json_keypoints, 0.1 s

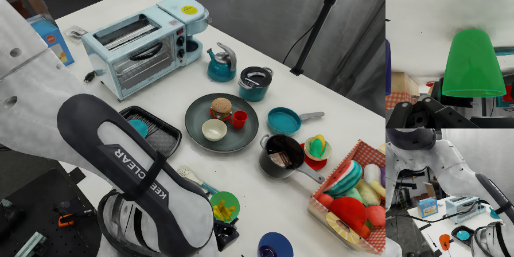R 498 -202 71, 79 -2 -61, 0 100 -3, 88. Camera 305 -293 688, 41 42 -81, 71 -70 0
{"arm": {"points": [403.0, -200.0, 144.7, 497.8, -256.3, 72.7, 497.8, -147.9, 69.7]}}

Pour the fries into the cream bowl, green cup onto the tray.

{"arm": {"points": [409.7, -203.3, 131.0, 503.3, -258.4, 56.4, 504.1, -149.8, 56.3]}}
